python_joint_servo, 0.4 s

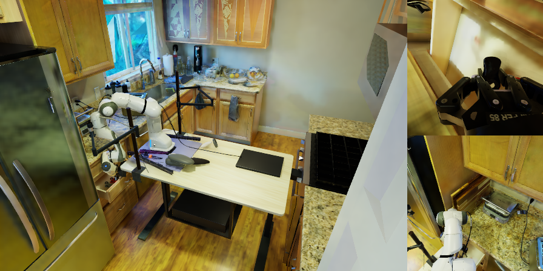R joints 42 65 8 -117 -75 132 93, 281 203 -263, 30 -59 -75, -38 65 -66, 32. Camera -1023 1468 1090, 32 -80 -50, -93 -38 0
arm.servo_j([0.741, 1.134, 0.138, -2.045, -1.317, 2.307, 1.629])
arm.gripper.move(0.032)

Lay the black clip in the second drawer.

arm.servo_j([0.699, 1.147, 0.137, -2.045, -1.325, 2.361, 1.582])
arm.gripper.move(0.000)
